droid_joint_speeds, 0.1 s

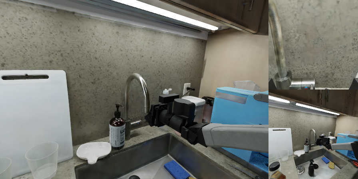R joints 2 150 126 25 2 0, 741 15 134, 100 0 0, 0 -100 0, 45. Camera 305 397 401, 82 -53 -22, -54 -84 4

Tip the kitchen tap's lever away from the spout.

[-0.01, 0.17, 0.26, -0.04, -0.01, 0.00, 0.40]
